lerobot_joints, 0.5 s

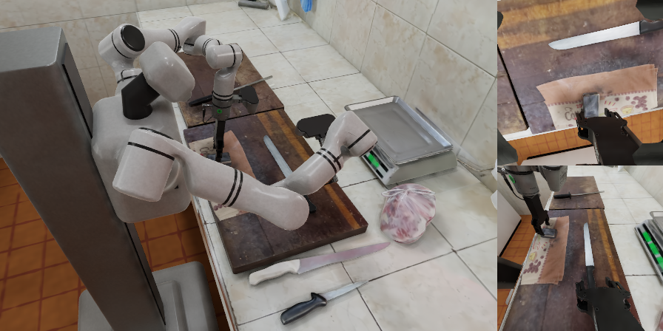R joints 57 98 -82 -60 -113 -98 116, 402 -72 127, 0 50 -87, 100 1 0, 61. L joints -54 -81 123 113 97 102 -249, 201 164 90, -15 1 -99, -17 -99 1, 62. Camera 14 -704 867, 23 69 -69, 95 -32 0
{"right_j1.pos": 57.1, "right_j2.pos": 97.9, "right_j3.pos": -82.4, "right_j4.pos": -59.7, "right_j5.pos": -113.1, "right_j6.pos": -97.9, "right_j7.pos": 115.9, "right_grip.pos": 98, "left_j1.pos": -53.9, "left_j2.pos": -80.8, "left_j3.pos": 123.5, "left_j4.pos": 112.6, "left_j5.pos": 96.6, "left_j6.pos": 101.9, "left_j7.pos": -248.6, "left_grip.pos": 99}

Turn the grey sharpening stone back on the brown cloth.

{"right_j1.pos": 57.1, "right_j2.pos": 97.9, "right_j3.pos": -82.4, "right_j4.pos": -59.7, "right_j5.pos": -113.1, "right_j6.pos": -97.9, "right_j7.pos": 115.9, "right_grip.pos": 100, "left_j1.pos": -60.3, "left_j2.pos": -75.9, "left_j3.pos": 116.3, "left_j4.pos": 113.9, "left_j5.pos": 86.2, "left_j6.pos": 107.2, "left_j7.pos": -252.1, "left_grip.pos": 100}
